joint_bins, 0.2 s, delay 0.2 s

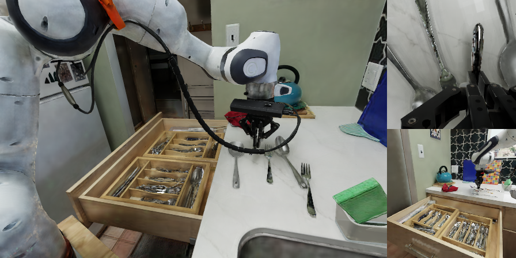R joints -13 20 -14 -98 6 119 -31, 588 -280 54, 0 0 -100, -2 100 0, 9. Camera 6 -451 398, 72 55 -43, 57 -82 -8

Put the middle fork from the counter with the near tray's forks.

142 102 128 100 120 132 174 0
